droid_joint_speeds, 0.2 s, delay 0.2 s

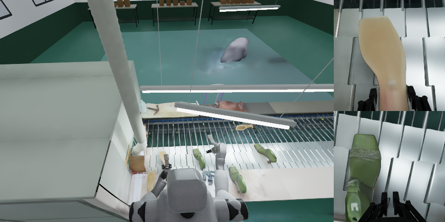R joints 21 9 8 -81 -65 68 78, 506 -308 114, 34 9 -93, 23 -97 -1, 9. L joints -2 13 40 -97 -52 33 57, 420 97 43, 64 6 -77, 9 -100 -1, 51. Camera -95 79 1362, 68 0 -74, -2 -100 -2

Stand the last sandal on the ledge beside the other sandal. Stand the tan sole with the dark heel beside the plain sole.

[-0.21, -0.28, 0.01, -0.24, -0.10, 0.00, -0.16, 0.32, 0.55, 0.58, 0.14, -0.66, 0.09, -0.07, -0.19, 0.86]
